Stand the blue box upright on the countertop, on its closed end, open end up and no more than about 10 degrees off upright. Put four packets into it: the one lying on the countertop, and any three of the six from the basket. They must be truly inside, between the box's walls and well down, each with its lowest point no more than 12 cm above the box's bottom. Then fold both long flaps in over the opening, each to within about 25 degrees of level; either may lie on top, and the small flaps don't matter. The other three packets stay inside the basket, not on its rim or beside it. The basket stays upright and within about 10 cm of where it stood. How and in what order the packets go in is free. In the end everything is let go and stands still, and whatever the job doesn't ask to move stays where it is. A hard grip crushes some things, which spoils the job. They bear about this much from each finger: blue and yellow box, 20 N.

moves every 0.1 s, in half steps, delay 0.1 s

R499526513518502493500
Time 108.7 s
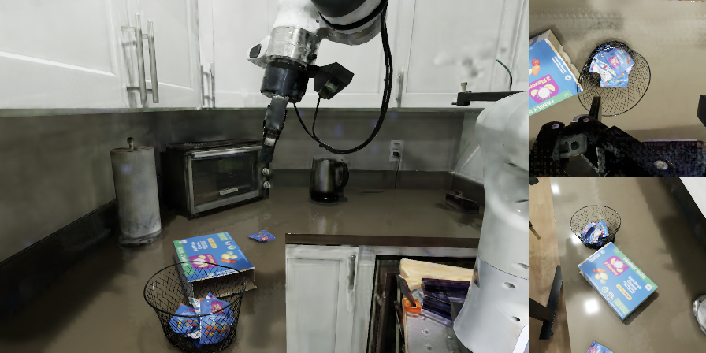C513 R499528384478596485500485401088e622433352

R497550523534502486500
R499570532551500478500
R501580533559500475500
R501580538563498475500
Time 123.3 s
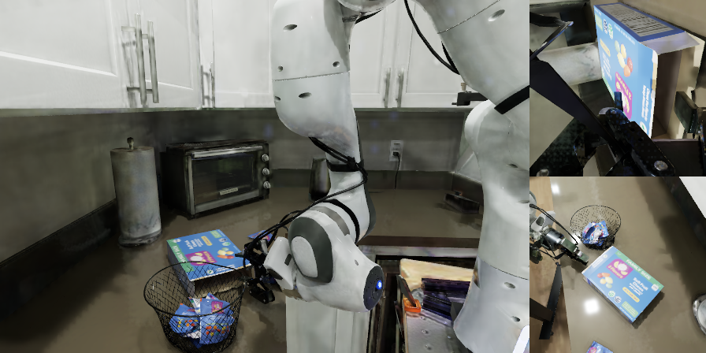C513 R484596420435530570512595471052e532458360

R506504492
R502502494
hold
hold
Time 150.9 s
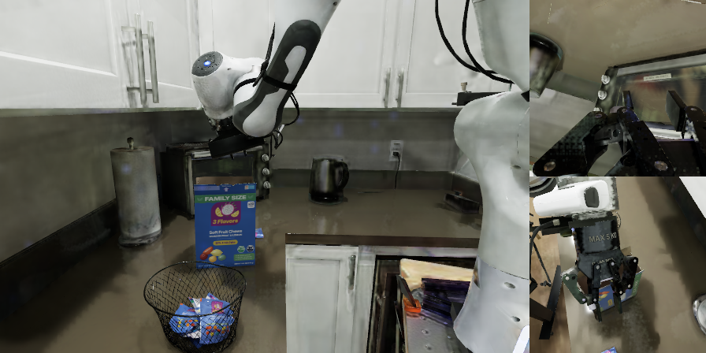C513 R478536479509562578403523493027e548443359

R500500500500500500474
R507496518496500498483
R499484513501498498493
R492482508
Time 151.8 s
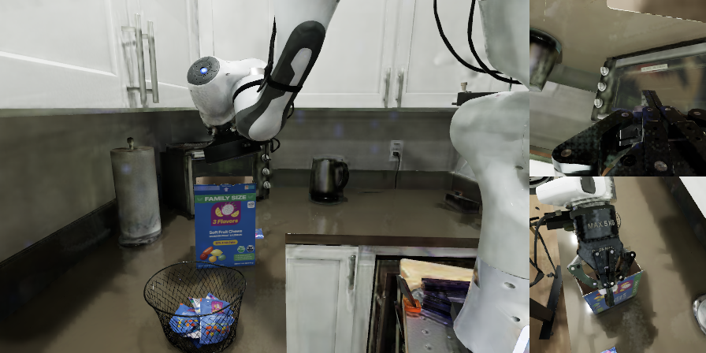C513 R478537478510561578403523494000e548444356

R502492505
R504496502
R504498500
R503500497
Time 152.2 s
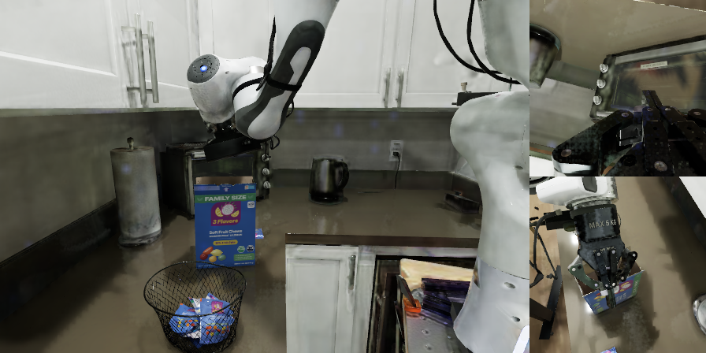C513 R478536479510561579403524493000e548443356

R502500496
R502500496
R508516532489506504514
R512534568480514507508
R509540611475516507525
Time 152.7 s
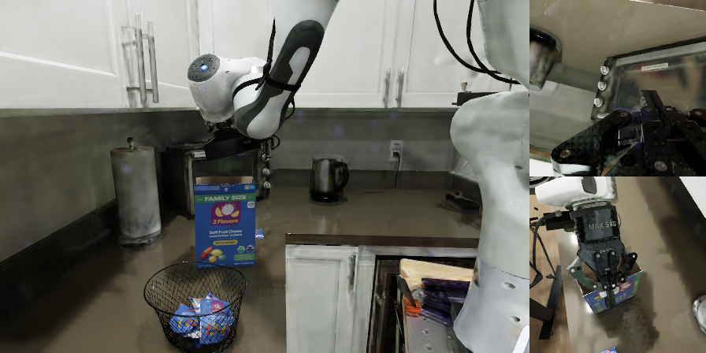C513 R479538481511565575403522495012e547444360

R499538643475516507515
R493550654475514502535
R489566652472512499525
R498600632466510498535
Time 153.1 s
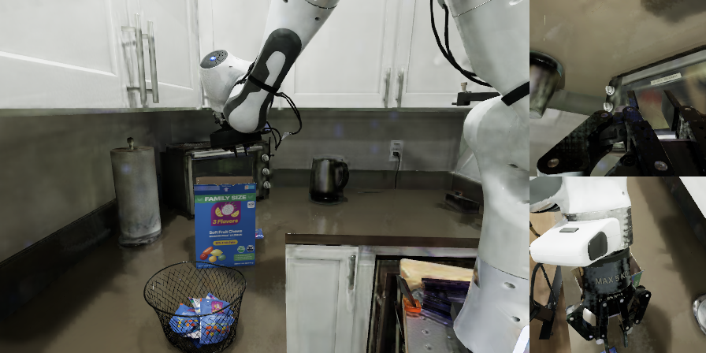C513 R482541501513577563401517500038e544450374

R505626615460508498526
R514650589456508501535
R522664570455508504526
R526674546454508506523
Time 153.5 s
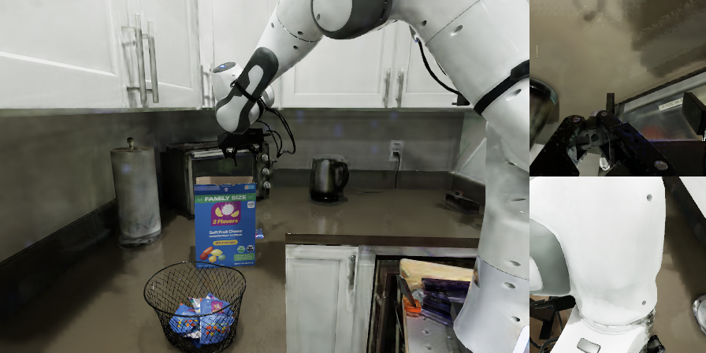C513 R486556516513589545401515500074e542461392

R527678529452508510514
R525680508450508511505
R522680494446508514500
R508672471441508516500
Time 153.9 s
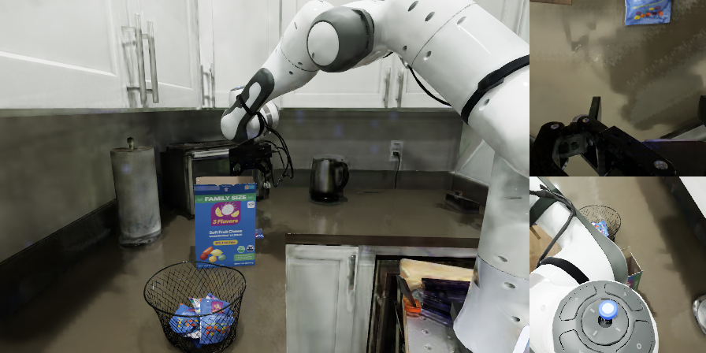C513 R491578518508597521400508500088e544473406

R496664453436506516500
R480626439436502512500
R470592433439496506500
R472562453458496502500
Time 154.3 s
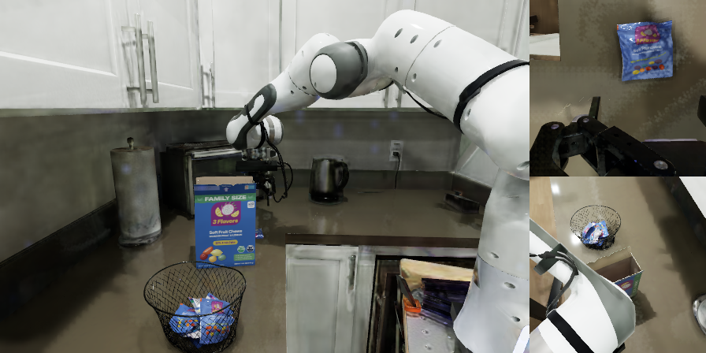C513 R491594509501599489400500498088e548485416

R480548476477500499500
R491544492488502497500
R499542493493504497500
R504540491493504495500
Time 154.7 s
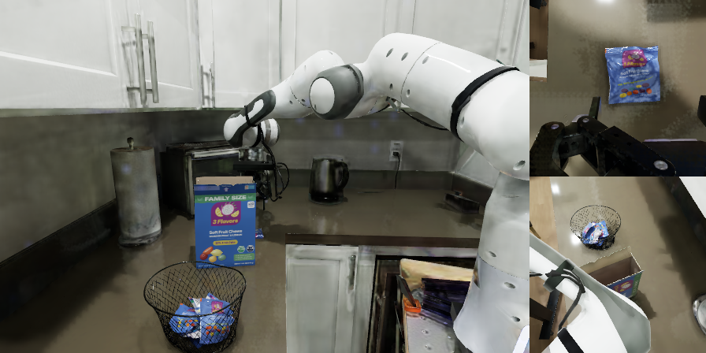C513 R488595507500598481400499496088e549494420

R508540491495506496500
R508536492495506496500
R505526493497506497500
R502512496
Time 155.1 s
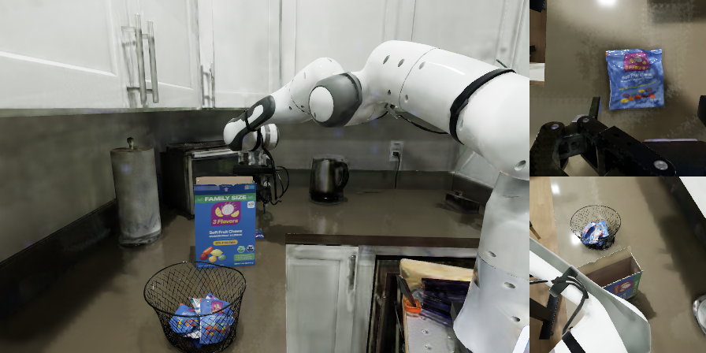C513 R489600506501598479400500496088e549498421

hold
R498494499
R501492498
R503496499
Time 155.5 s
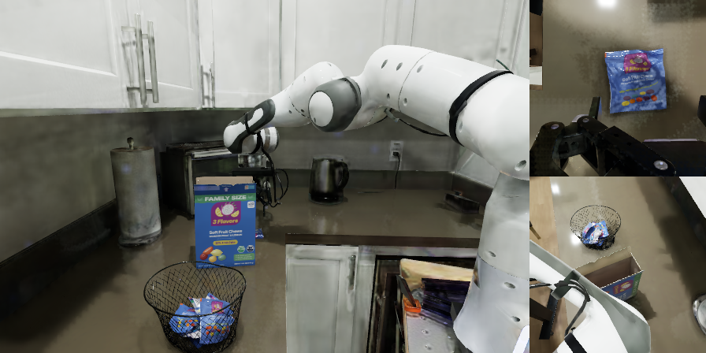C513 R488600507501598479400500498088e549500421

R503498497
R503498497
R503498497
R503498497
R503498497
R503498497
R510516491500502500500
R515534485500506500500
R514552482500506500500
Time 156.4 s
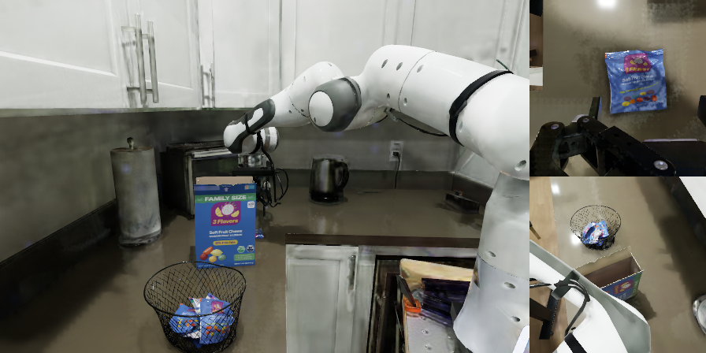C513 R489601506501598478400501499088e549499421

R509562484
R501554487
R495548491
R493538497505502504500
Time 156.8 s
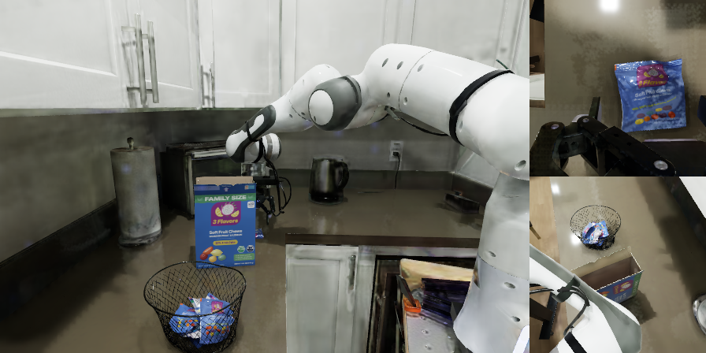C513 R492609503502597477400502500088e548499421

R491534501505502504500
R490530502
R489526504
R489522506
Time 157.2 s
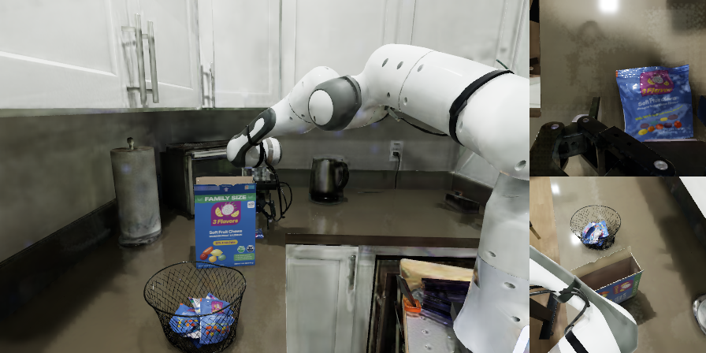C513 R492611502502597477400502501088e548499421

R489520506
R488518508
R488516508
R488514508
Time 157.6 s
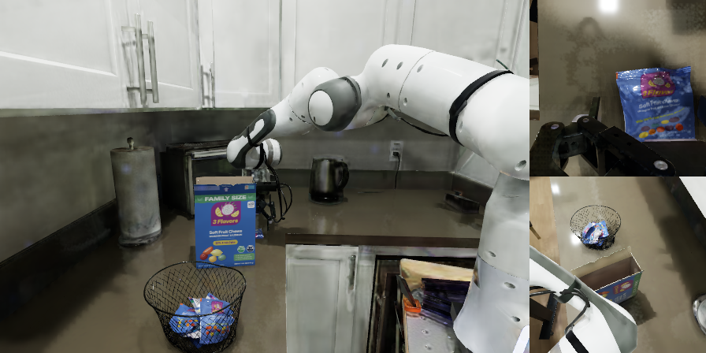C513 R492612502501597476400502501088e548500421

R488514508
R491514507
R496510505
R498506504
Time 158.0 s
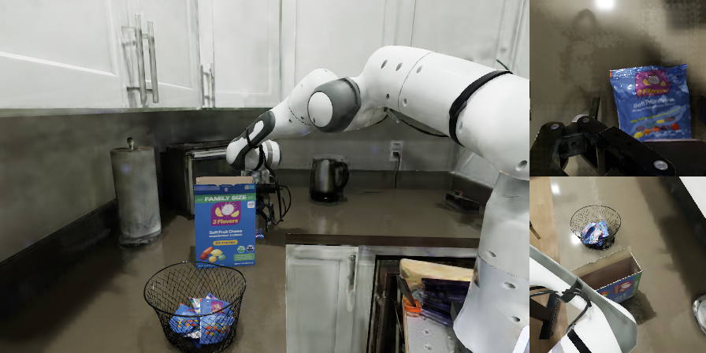C513 R490614502500598478400500502088e548500421

R500500504
R503496503
R503496503
R503496503
R501496503
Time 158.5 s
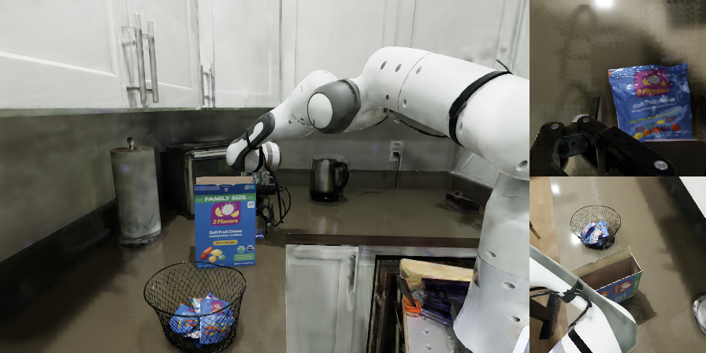C513 R491614503500598479400500502088e548501421

hold
hold
hold
hold
hold
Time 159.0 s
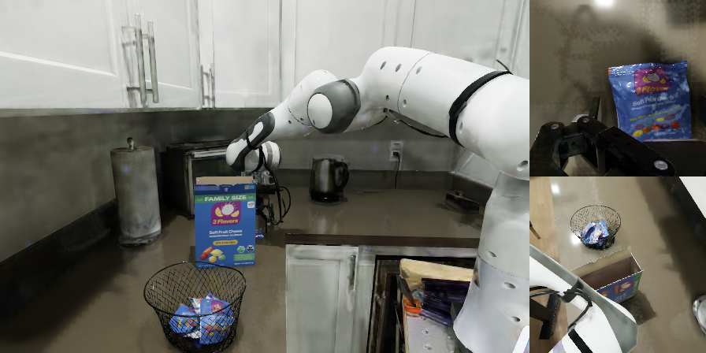C513 R490614503500598479400500502088e548501421

hold
R501502498498500499460
R502504496498500499460
R502504496498500499460
R502504496498500499460
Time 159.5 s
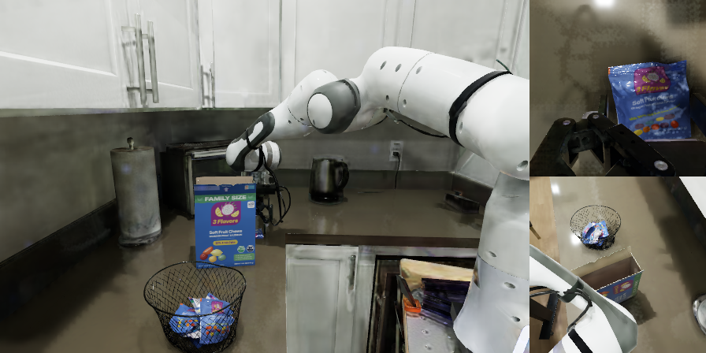C513 R490614503500598479400500502067e548501421

R502506496498500499460
R500506496498500499460
R500506496498500499460
R500506496500500500460
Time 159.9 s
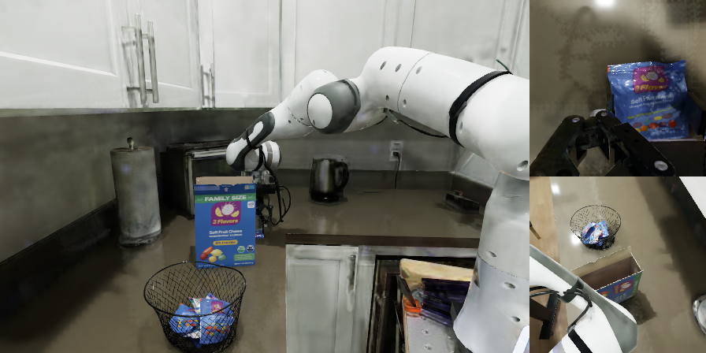C513 R491614503500598479400500502065e548500421

R501506498
R501506498
R501506498
R501506498
R501506498
R501506498
R501506498
R501506498
R500494500
R500482500
R499462502
R500444504
R504410521511504500490
R510378537523510501490
R520348545541516500490
R526330542553518499490
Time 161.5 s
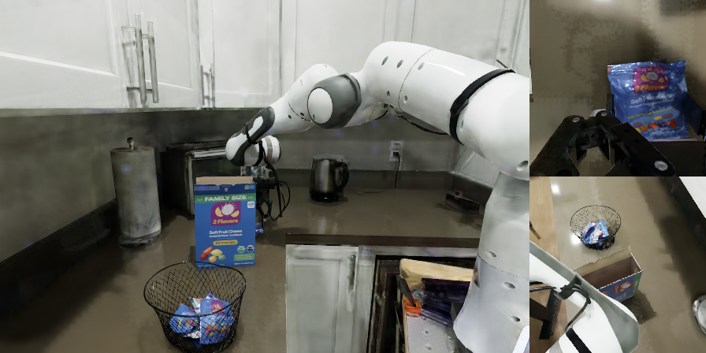C513 R490605509498599488400498504065e547493418

R524322515557516499490
R520318489557512499490
R508324460554506497490
R500330439551502498490
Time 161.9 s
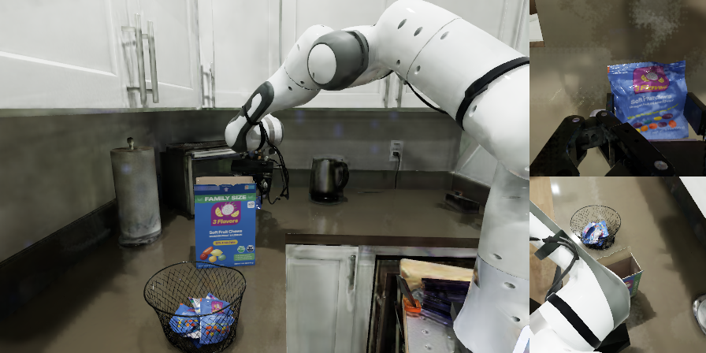C513 R489582516498598519400496509065e545473407

R488340421546500498490
R481350411543498497490
R477360401541498496490
R474366398541498496490
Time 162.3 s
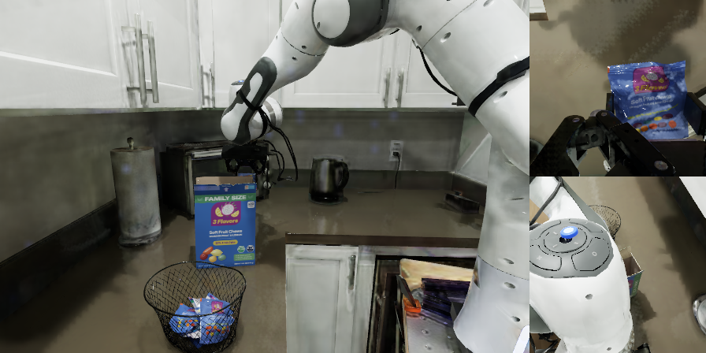C513 R483562508501591542400498507065e543458389

R475374391545496496490
R477380388545496496490
R477390381549496497490
R477400377552494501490
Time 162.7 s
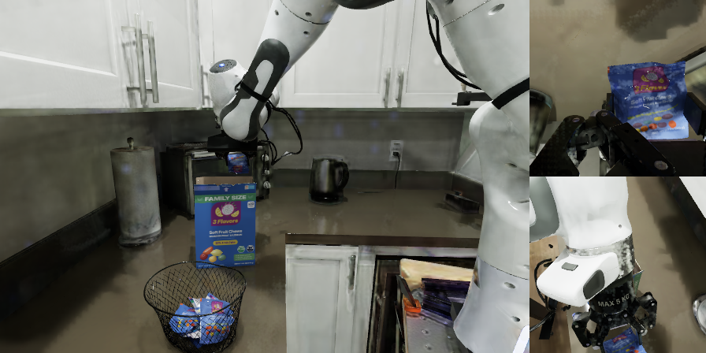C513 R478544494505577564400503505065e543450369

R473416371553488503490
R470432367554484506490
R466460366551478507490e482548305
R462478370551474507490e466592291
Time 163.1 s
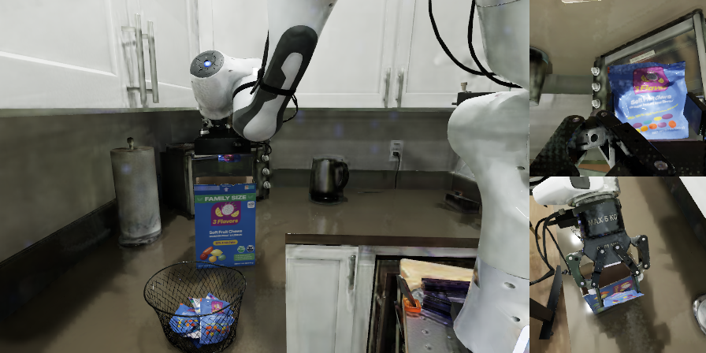C513 R472533473499558582400501498065e543449344

R468506388545474506490
R470522407540476502490
R484518447530484500490
R493508480520490500490
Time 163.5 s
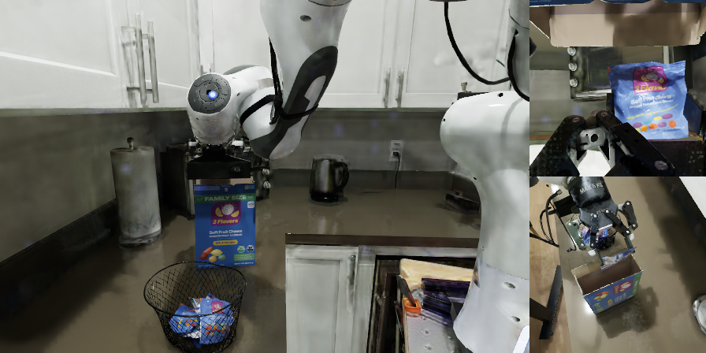C513 R467537456487542590401499486065e540460322

R499496502511494500490
R501492509
R502494505
hold
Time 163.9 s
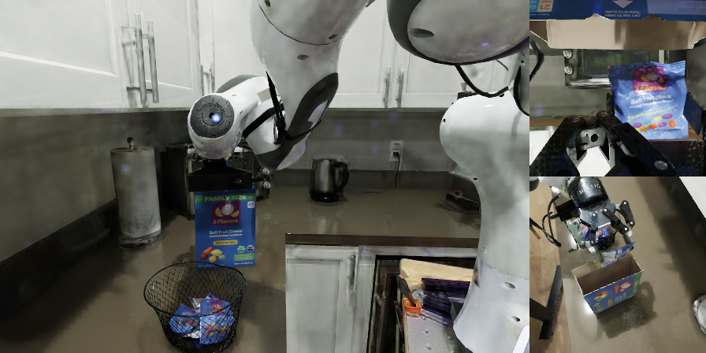C513 R467536456486537592401500485065e537468315

hold
R499506497
R499506497
R498504499
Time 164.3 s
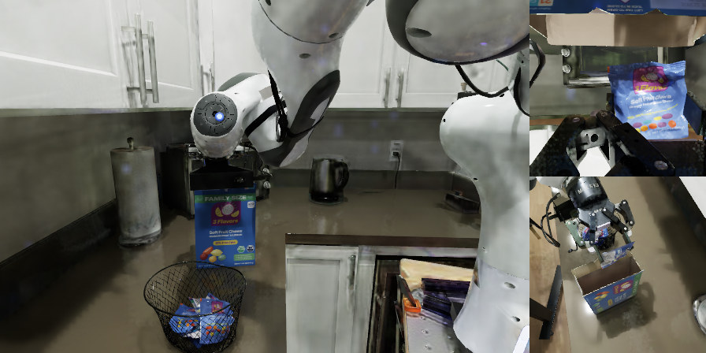C513 R467536456485537592401500484065e537468315

R498504499
R498504499
R500504500
R500504500
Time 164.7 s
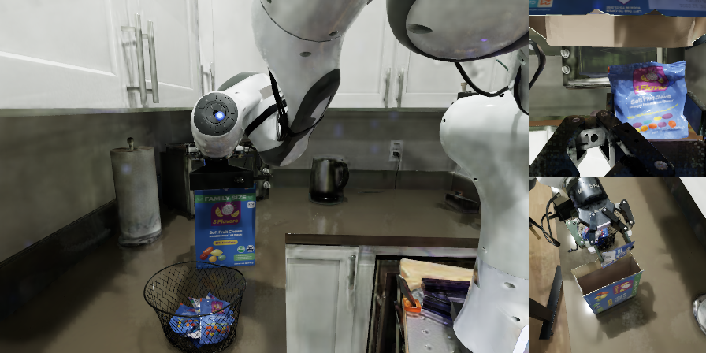C513 R467536456485538591401500484065e537467316

R499504502
hold
hold
hold
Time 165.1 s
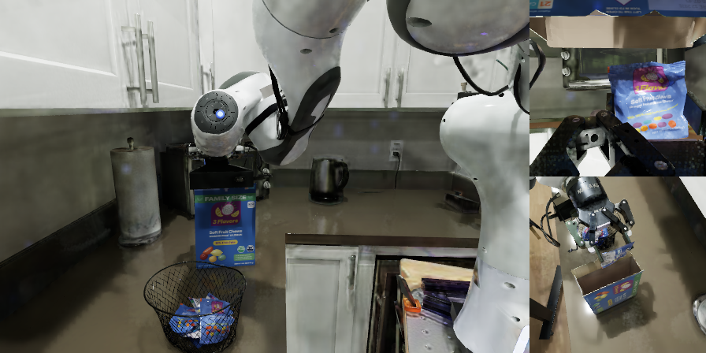C513 R467536456485538591401499484065e538467316

hold
hold
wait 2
R497514503
R494530504
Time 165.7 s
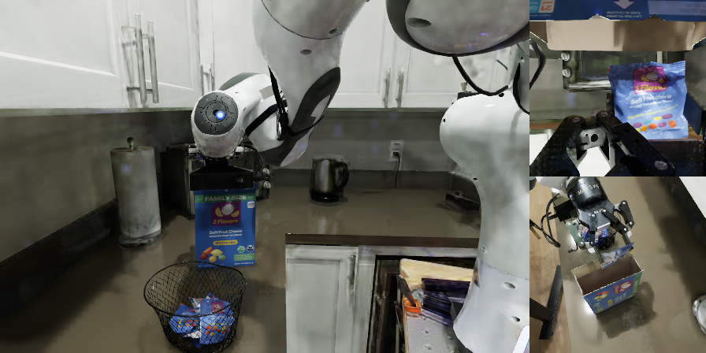C513 R467537456485539591401500484065e537467317

R491544505
R491550507
R492552508
R492554508506502502490
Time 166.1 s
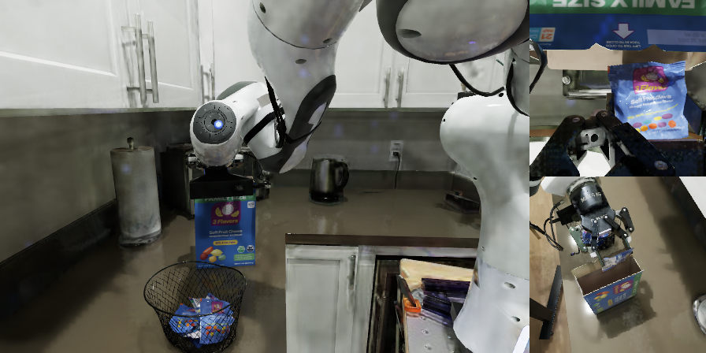C513 R467544456486541590401501484065e535469317

R494538508507500503490
R494522508507500503490
R496506509507500505517
R497500507505500504517
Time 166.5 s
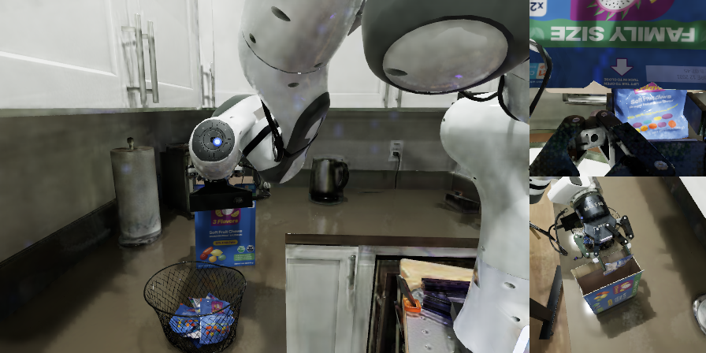C513 R466549456486540591401502484065e533473317

R497500507505502504517
R497500507502502505511
R499500506
R500500504
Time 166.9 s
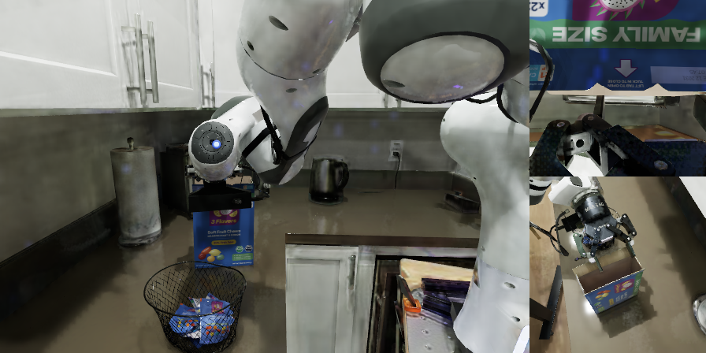C513 R466549456486539591401501484082e532475316

hold
hold
hold
hold
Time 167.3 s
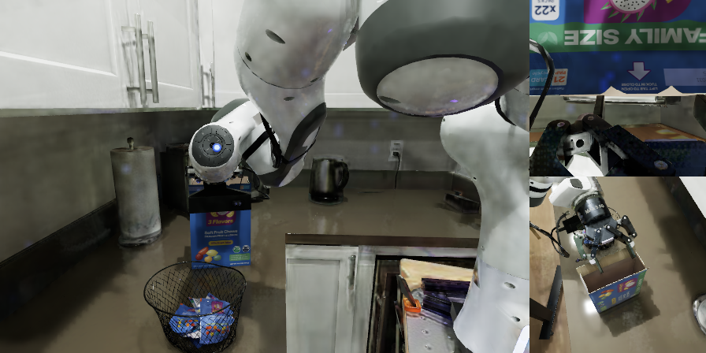C513 R466549457486538591401500484082e531477316

hold
hold
hold
hold
hold
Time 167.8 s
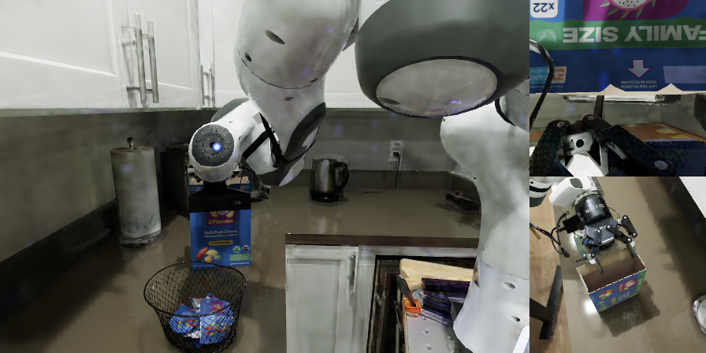C513 R466549457486538591401500484082e532476316

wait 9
R503476488
R503452477497498501500
R496444459477498512500
R492448442458498521500
R478470419438500528495
